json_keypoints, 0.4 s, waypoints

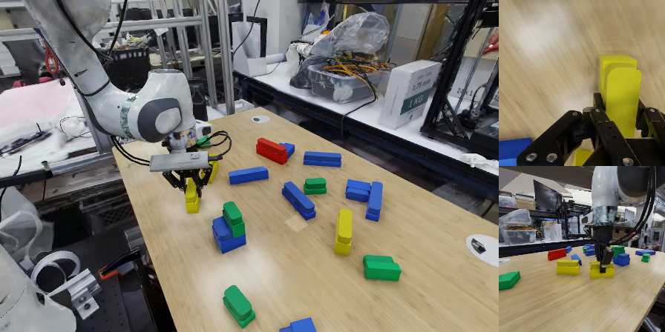R 384 200 37, 0 0 -100, -87 50 0, 32. Camera 224 -384 508, 44 71 -56, 83 -55 -5
{"arm": {"points": [384.4, 199.8, 157.2, 406.8, 186.9, 37.2, 361.9, 212.7, 37.2]}}

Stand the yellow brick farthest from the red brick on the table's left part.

{"arm": {"points": [374.6, 195.3, 175.2, 383.0, 190.4, 55.2, 365.9, 200.7, 55.2]}}
